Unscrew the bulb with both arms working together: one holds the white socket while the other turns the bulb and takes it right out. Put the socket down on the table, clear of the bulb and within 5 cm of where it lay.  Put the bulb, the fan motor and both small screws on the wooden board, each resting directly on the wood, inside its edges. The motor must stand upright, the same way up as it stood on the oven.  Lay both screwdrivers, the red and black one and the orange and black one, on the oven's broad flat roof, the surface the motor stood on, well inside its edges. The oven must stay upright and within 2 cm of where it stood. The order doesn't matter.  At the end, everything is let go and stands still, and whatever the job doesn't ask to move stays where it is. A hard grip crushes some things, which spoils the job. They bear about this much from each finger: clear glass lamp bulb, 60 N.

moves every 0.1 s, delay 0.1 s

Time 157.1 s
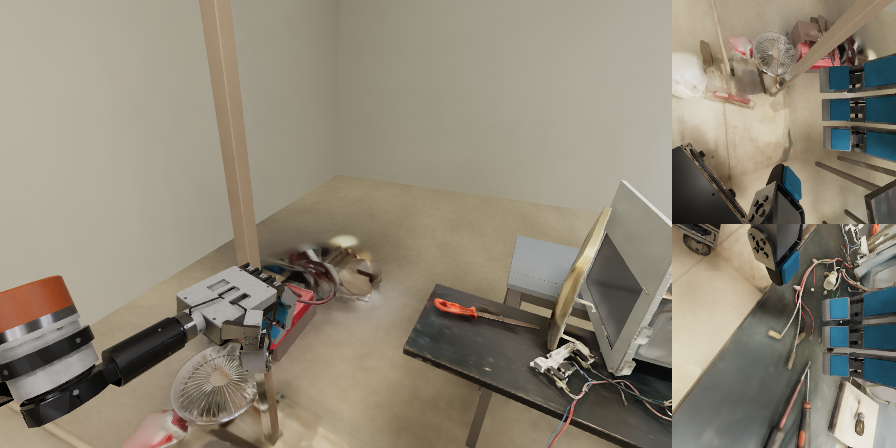C525 R683623303484597519452509413044e657615193 L467611355491599505504495600040e366583311 E500525

R509499499
R509500499498500501500
R512500498497500502500
R514499498497500502500
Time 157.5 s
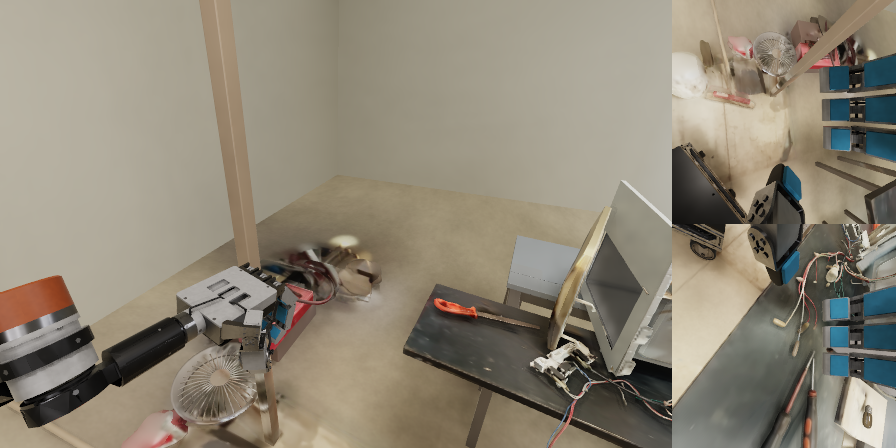C525 R687623302482597516452506413044e661612193 L467611355491599505504495600040e366583311 E500525

R514500499497501501500
R514500499497501501500
R509499499
R509499500499500501500
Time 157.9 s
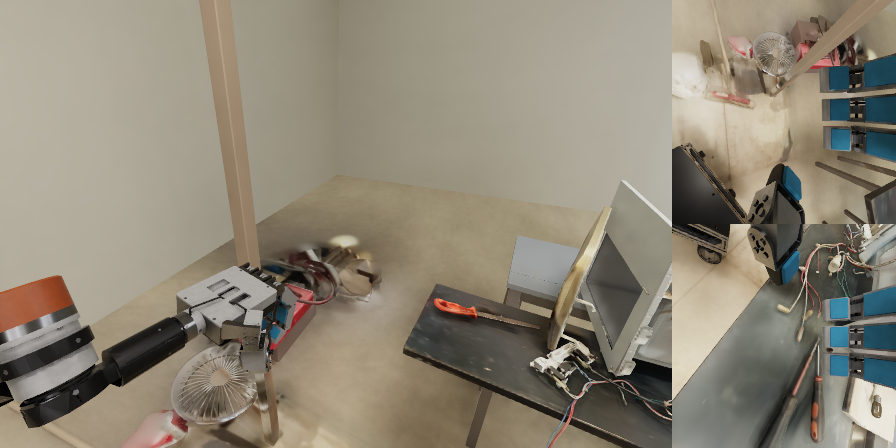C525 R693623301479597512451500413044e665607195 L467611355491599505504495600040e366583311 E500525

R512500500498500502500
R513500500497500502500
R512500500
R511500500498500501500
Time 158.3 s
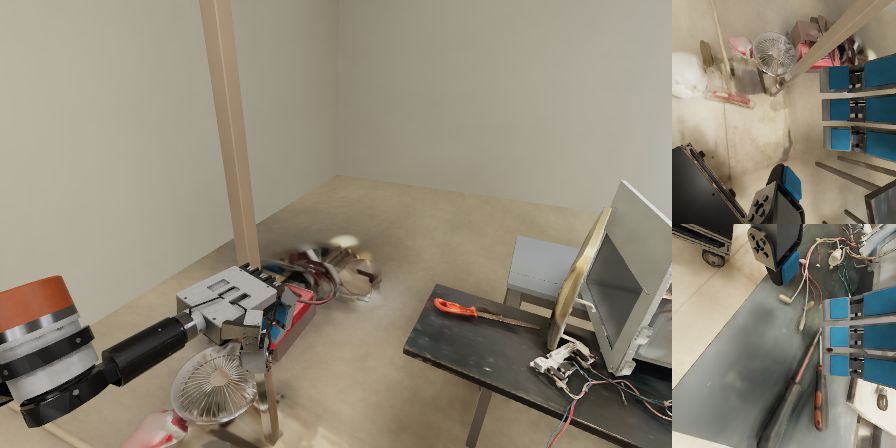C525 R698623301476597509451496413044e669605197 L467611355491599505504495600040e366583311 E500525

R510499500
R507499500499500501500
R506500501
R507500501499501501500
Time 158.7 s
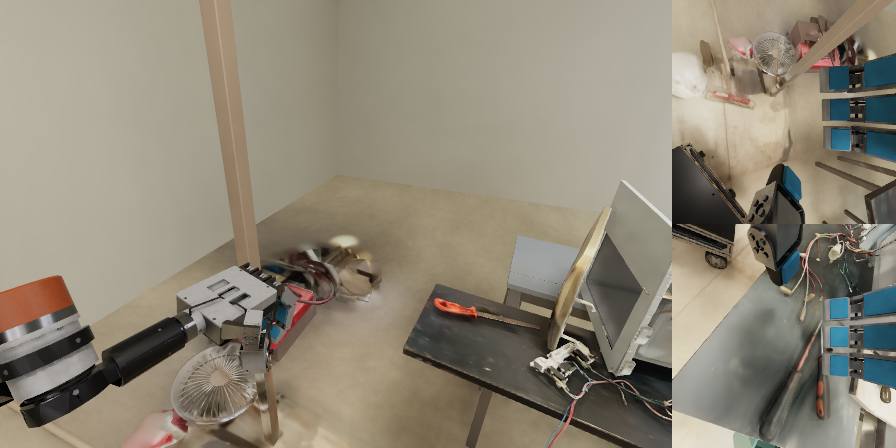C525 R702623301475596507451494413044e671602199 L467611355491599505504495600040e366583311 E500525

R507500501
R506500501
R505499501499500500500
R504500501
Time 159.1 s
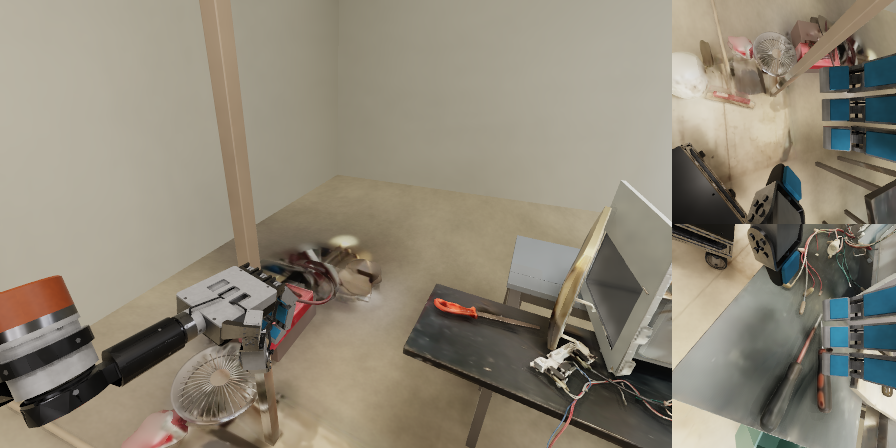C525 R705623301474596506450492414044e673601201 L467611355491599505504495600040e366583311 E500525

R504500501499500501500
R504500501
R504500501
R503499501
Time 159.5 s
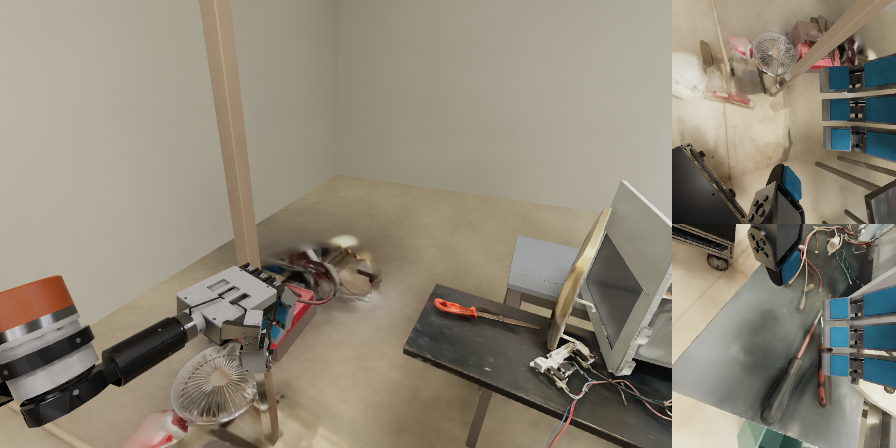C525 R706623302473596505450491414044e674600202 L467611355491599505504495600040e366583311 E500525

R502499501
R502500501
R502500501
R502500501499500500500
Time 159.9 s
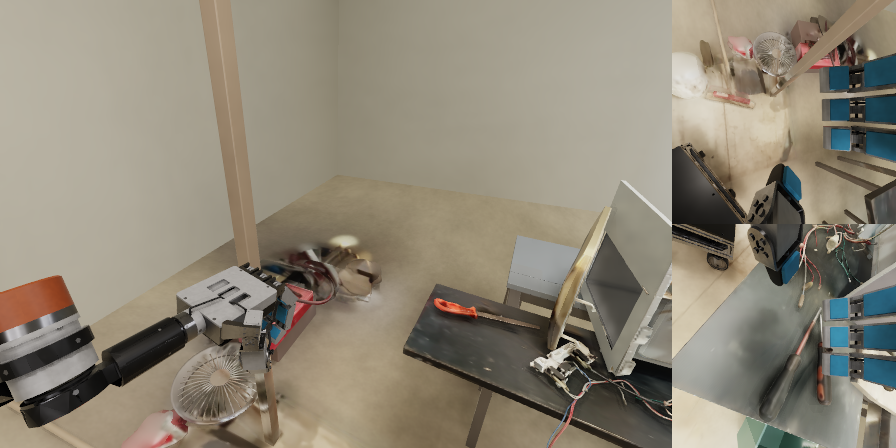C525 R707623302473596505450491414044e675600203 L467611355491599505504495600040e366583311 E500525

R502500501
R502500502
R502500502
R502499501
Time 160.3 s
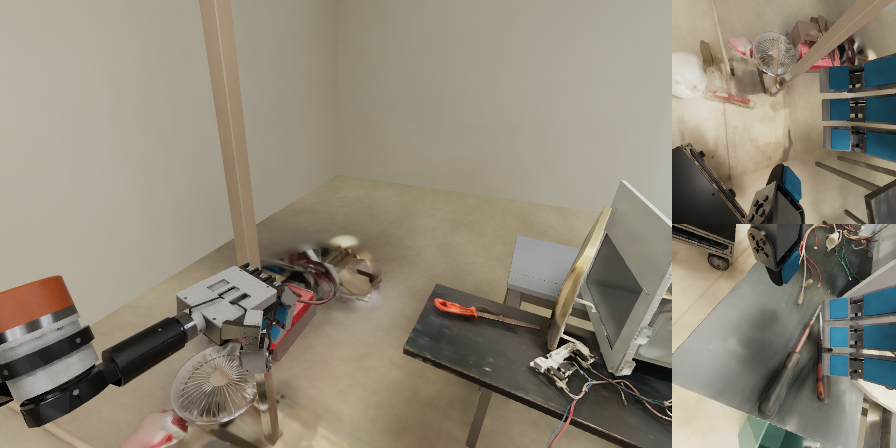C525 R708624302473596504450490414044e675599204 L467611355491599505504495600040e366583311 E500525

R502499501
R502500501
R502500501
R502500501
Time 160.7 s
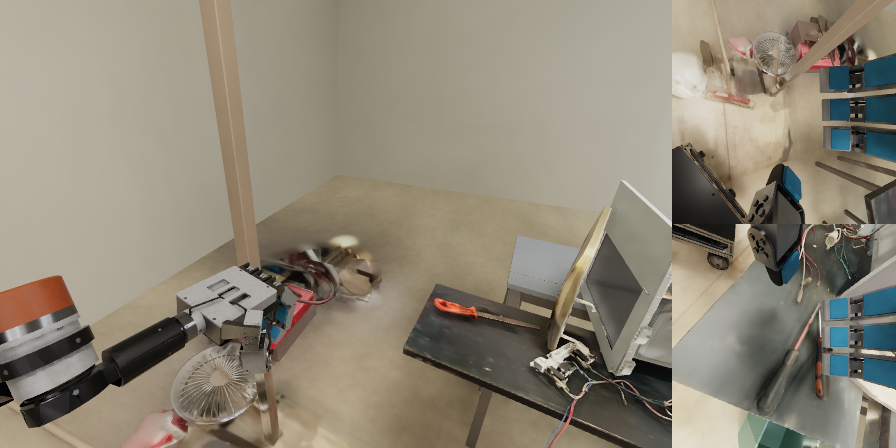C525 R709624303473596504450490414044e676599205 L467611355491599505504495600040e366583311 E500525

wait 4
B505499500
B509497500
B514495500
B518493500
